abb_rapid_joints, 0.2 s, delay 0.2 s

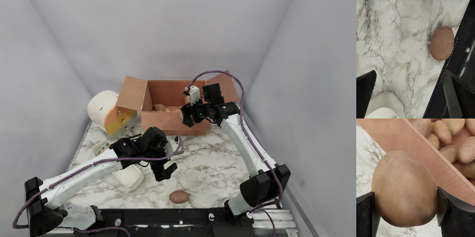R joints 17 92 96 -47 -22 -16, 391 -135 286, 55 56 -62, 68 -73 -6, 68. L joints -54 89 81 -48 18 12, 186 -15 198, 7 -60 -80, -95 -28 12, 92. Camera -59 -59 851, 62 -3 -78, -5 -100 0
T_ROB_R: MoveAbsJ [16.8,92.2,96.3,-46.6,-22.0,-15.9], vmax, fine, tool0;
T_ROB_R: g_MoveTo 67.7;
T_ROB_L: MoveAbsJ [-54.1,88.9,80.5,-47.8,17.6,11.5], vmax, fine, tool0;
T_ROB_L: g_MoveTo 91.8;

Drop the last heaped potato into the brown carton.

T_ROB_R: MoveAbsJ [16.2,92.3,98.2,-44.5,-21.1,-16.1], vmax, fine, tool0;
T_ROB_R: g_MoveTo 26.6;
T_ROB_L: MoveAbsJ [-63.5,98.1,84.4,-51.7,13.6,12.2], vmax, fine, tool0;
T_ROB_L: g_MoveTo 92.2;
